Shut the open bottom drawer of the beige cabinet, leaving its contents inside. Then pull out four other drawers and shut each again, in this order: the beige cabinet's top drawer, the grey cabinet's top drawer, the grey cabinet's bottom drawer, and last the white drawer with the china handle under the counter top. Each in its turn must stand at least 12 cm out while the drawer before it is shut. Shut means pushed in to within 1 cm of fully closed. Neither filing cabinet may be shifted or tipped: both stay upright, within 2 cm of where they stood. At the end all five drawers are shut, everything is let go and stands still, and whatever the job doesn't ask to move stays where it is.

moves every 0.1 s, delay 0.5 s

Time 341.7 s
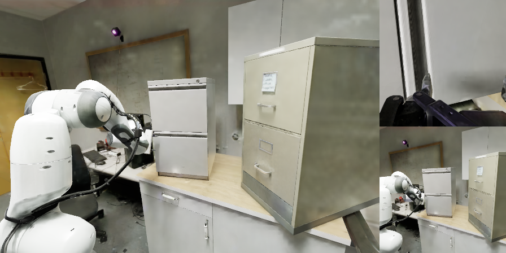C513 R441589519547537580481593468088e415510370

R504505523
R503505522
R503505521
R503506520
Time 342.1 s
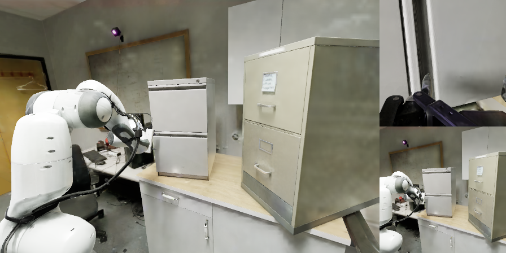C513 R442587521548536580481593470088e415510371

R503506519
R503507519
R503507519
R502509516
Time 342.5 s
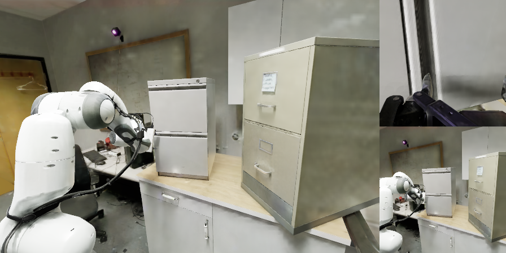C513 R443587524547535581481593470088e416512373

R501512513
R500517509498501500500
R499521506
R498528503497501501500
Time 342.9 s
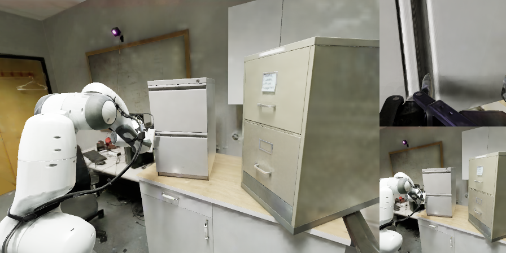C513 R443589525547536580481593469088e417513374

R498538500496501501500
R496546496495501502500
R495553493494501503500
R494553487494501503500
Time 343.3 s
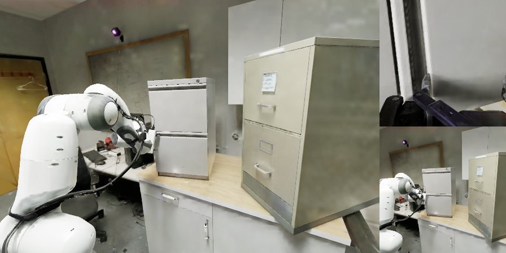C513 R443591526547537580481593468088e417513376

R492553481493501503500
R490553473493501504500
R488553465493501504500
R485553455493501504500
R484553449492502504500
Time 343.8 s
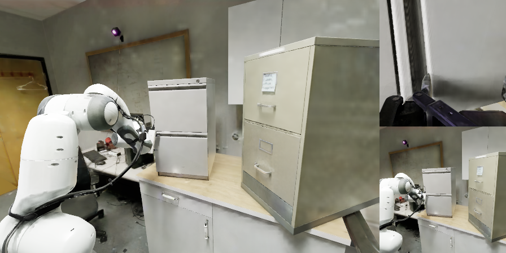C513 R443591526547536581482593469088e417513375

R485553455492502504500
R484553452492502504500
R484553449492501504500
R483553445492501504500
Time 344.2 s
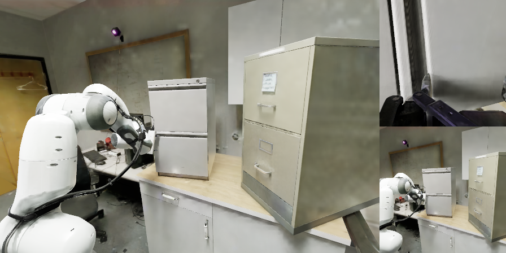C513 R443591523547535581482594470088e416512373

R485553452492501504500
R484553450492501504500
R483553448492501504500
R483553445492502504500
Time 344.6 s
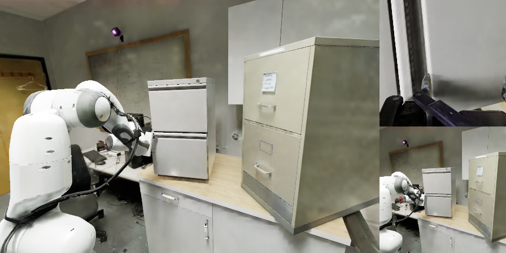C513 R441591515547535581482594470088e414509367

R485553453492502505500
R487553462492501505500
R487553463491501504500
R487553463491501504500
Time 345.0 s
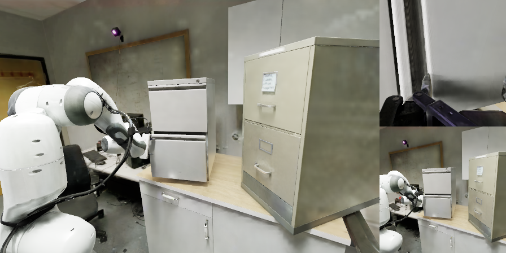C513 R439591507547535581482594470088e412506360

R487553462491501504500
R487553462492501505500
R487553464492501505500
R488553466492501504500
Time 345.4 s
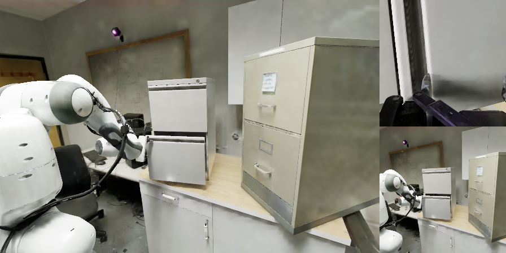C513 R437591499547535581482594470088e410504354

R489553468492501504500
R490553472491501504500
R490553473491501504500
R490553473491501505500
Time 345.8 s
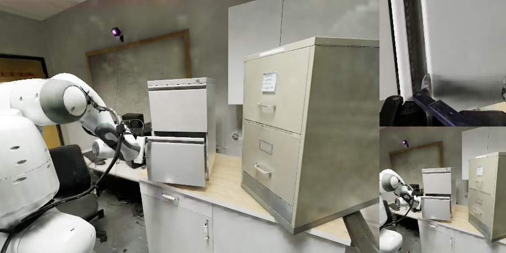C513 R435591494547535581482594470088e408503350

R490553474491501505500
R490553475491501505500
R491553478491501505500
R491553479491501505500
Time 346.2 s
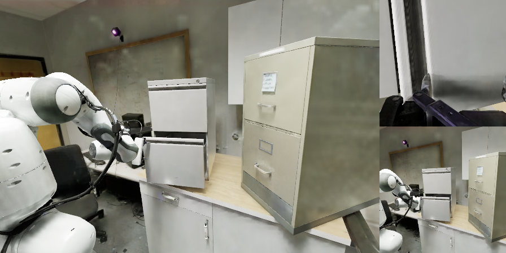C513 R434591491547535581482594470088e407503347

R492553481491501505500
R492553481491501505500
R492553482491501505500
R492553482491501505500
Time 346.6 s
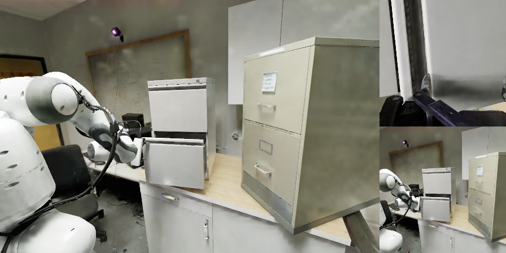C513 R434591489547535581482594470088e407502346

R492553482491501505500
R494553489491501505500
R495553495491501505500
R498553504491501505500
R500553514491501505500
R503551525492501505500
R506549536492501504500
R508546544492501504500
R510544549492501503500
R511542552492501503500
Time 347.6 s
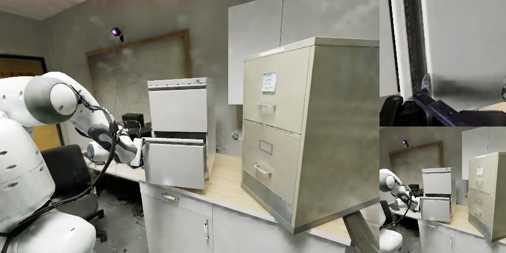C513 R434591489547535581482594470088e407503346

R511540553493501502500
R511538553493501502500
R511535554493501502500
R511533552493501502500
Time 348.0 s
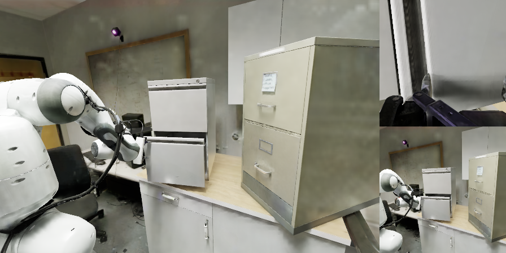C513 R436591497547534581481594471088e409504353

R511531551494500502500
R509529547495500503500
R508526544495500503500
R507524538495500502500
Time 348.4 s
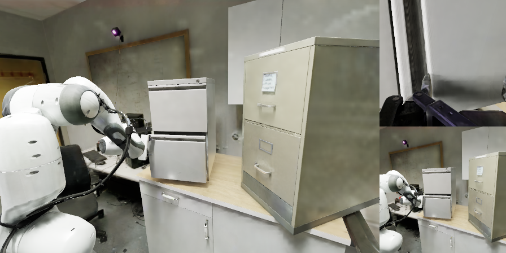C513 R439591509548534581482594471088e412507362

R506522534495500502500
R505518531496500501500
R505513528497500501500
R505509526
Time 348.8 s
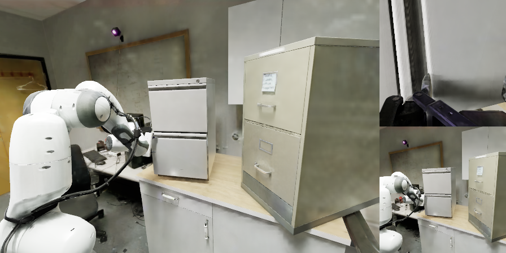C513 R442591519548534581482594471088e415510370

R505505524498500500500
R505500524499500500500
R505496524
R505496522
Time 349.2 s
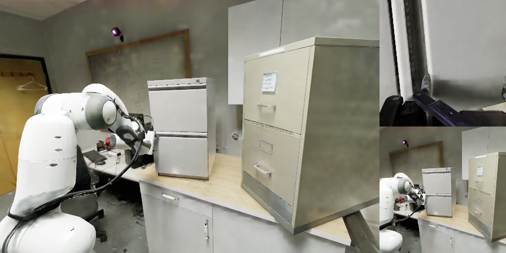C513 R443591525548534581482594471088e417513375

R504496520
R504497520
R504496520
R504497520
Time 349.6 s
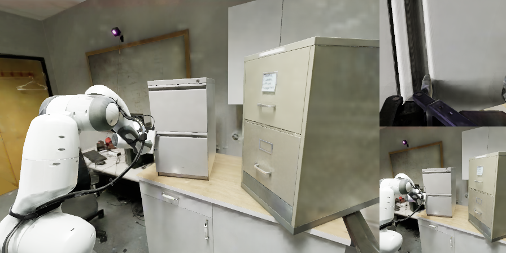C513 R444591527548535581482594470088e417514377

R504497520
R504497520
R504496520
R501495508501500498500
R499494496
R497492490
R496491483
R494493476
R493494472
R492500468500502500500
R492506466
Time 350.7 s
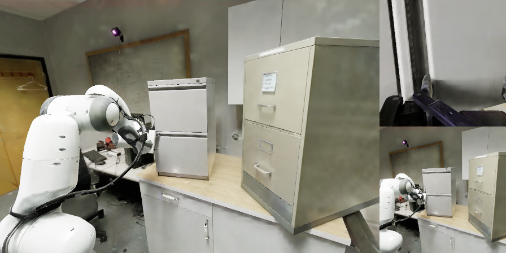C513 R444590527547535581482594470088e417514376

R492516464
R494524463500503499500
R495527465500504499500
R496531469500505499460
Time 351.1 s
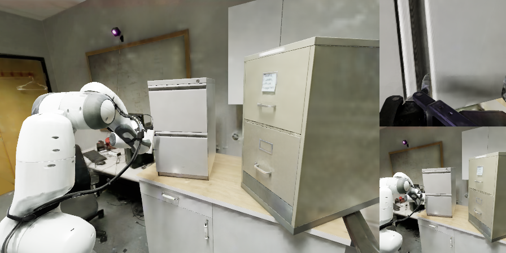C513 R442589521547535581482594470088e416511371

R496533472500505499460
R497532476501504499460
R498534478501504499467
R499536480501504499477
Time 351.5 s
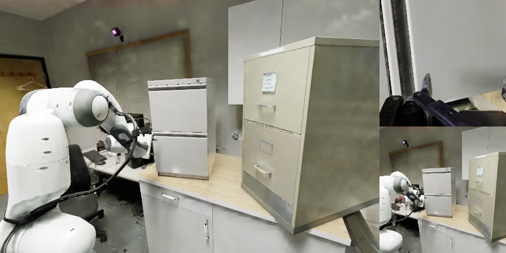C513 R441596510548538579480593468088e414508367

R499536483501504499487
R498540486501503499500
R498543489501503499500
R499542491500503499500
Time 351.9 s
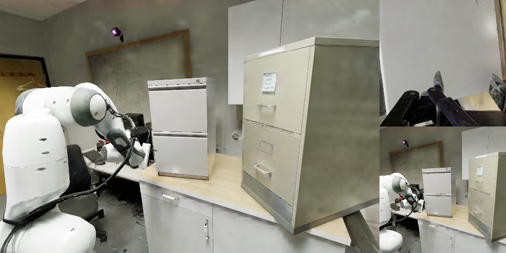C513 R440607502551539577478592468054e413508366

R500544492
R500545493
R500544494
R500546495
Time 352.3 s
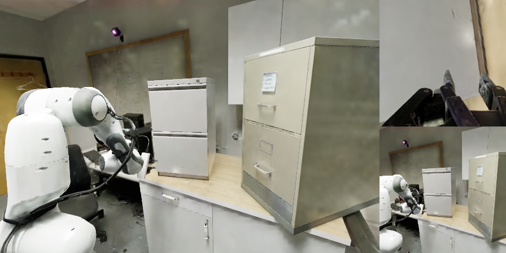C513 R441619495553540574476592468040e414509368

R501547496
R501545498
R502546500502500498500
R503548501503500498500
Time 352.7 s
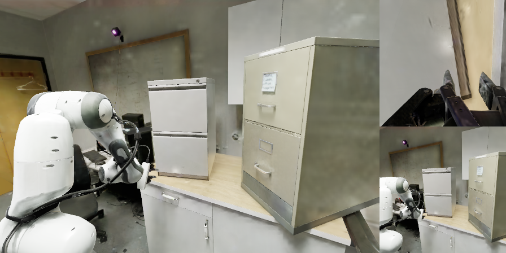C513 R443632490555541573475591467040e415512374

R504547502503499498500
R506549505503498498500
R508550509503498498500
R509548513503498498500
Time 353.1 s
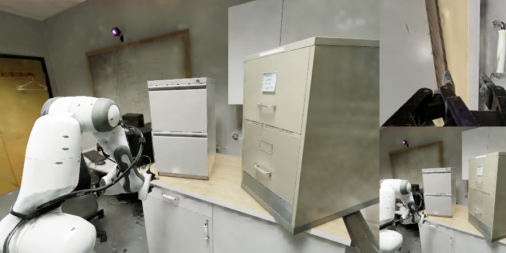C513 R444645486555541573475591467040e417517381

R511547521502498498500
R513546526502499498500
R516542533502499498500
R517537535
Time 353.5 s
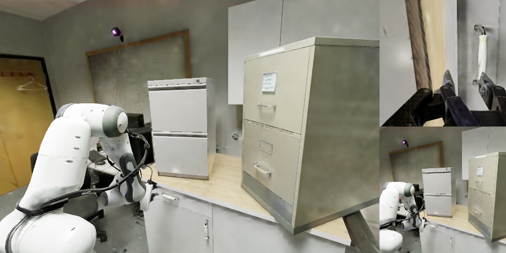C513 R445658484554539574477592468040e420524389

R513529530
R512524528e500530520
R511520526e498526517
R509517525
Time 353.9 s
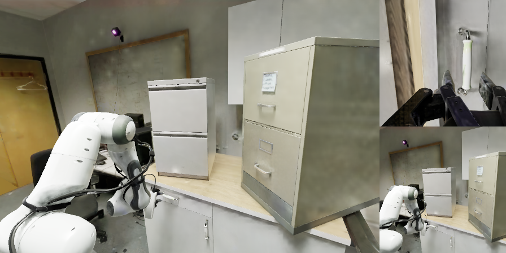C513 R449669487553538576478592469040e423533397

R504514520
R502514518
R501513516
R502513516
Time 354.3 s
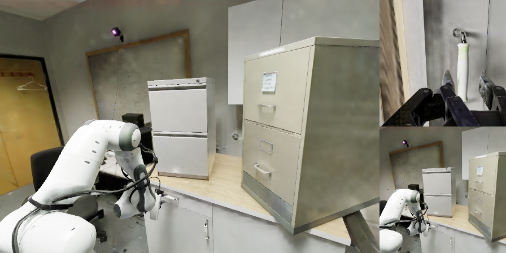C513 R454675493554537576479593470040e425540402

R502513516e491516511
R502512515e490515511
R501512515
R499511514500499499460
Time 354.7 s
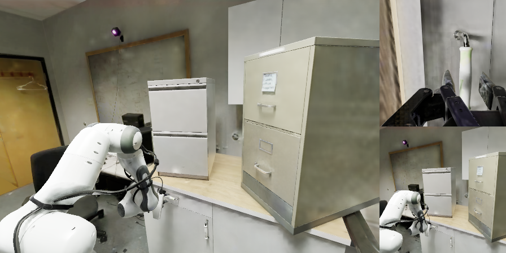C513 R456677497554537576479593470040e425543403

R499511513500499500460
R499511510500499500464
R499510509500499500475
R499507509501500499485
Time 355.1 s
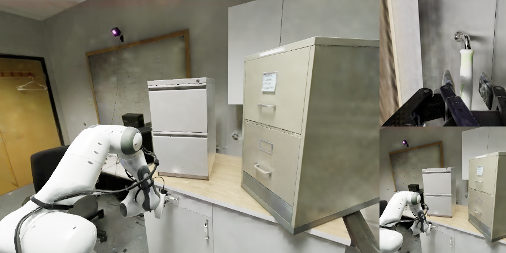C513 R457678499554537576479593470040e425544405

R499505510501500499489
R500505510501500499489
R500505510501500499489
R500505510
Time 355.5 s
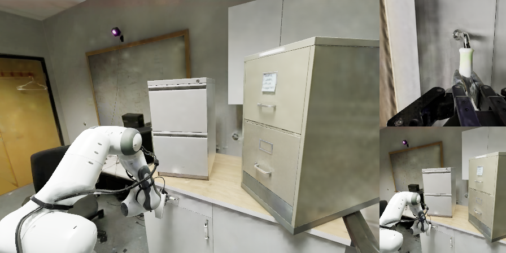C513 R457679499553538576478593469012e424545405

R500505510
R494505501
R489505491
R485505484
R481505477
R477505469
R473505463
R470505457e477488497
R468505453e475487496
R466504450
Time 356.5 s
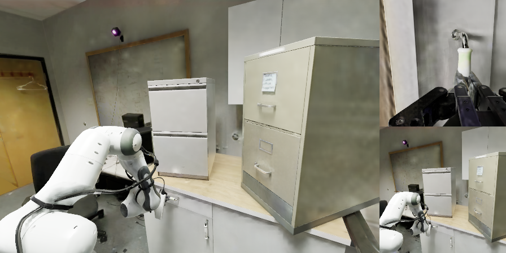C513 R457679498553536576479593470012e423545405

R465504449
R471504459
R473504462
R475504466
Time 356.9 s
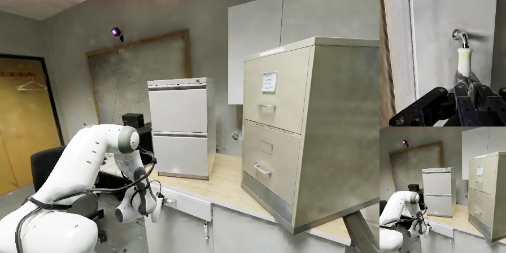C513 R452679490553535577480594471012e420543404

R477504469
R478504471
R480504474
R481504477
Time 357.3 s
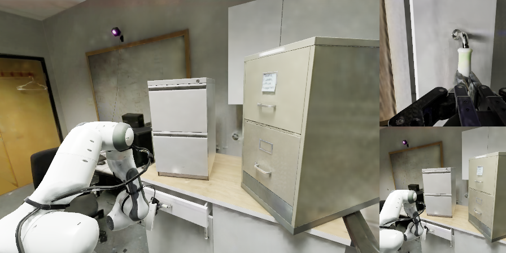C513 R446679480553535577480594471012e416540403

R482504479
R484504482
R485504483e485499500
R485504483e485499501
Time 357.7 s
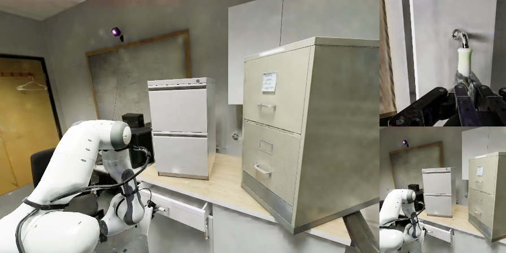C513 R443679474553535577480594471012e414538403

R484504483
R486504485
R487504488
R489504490
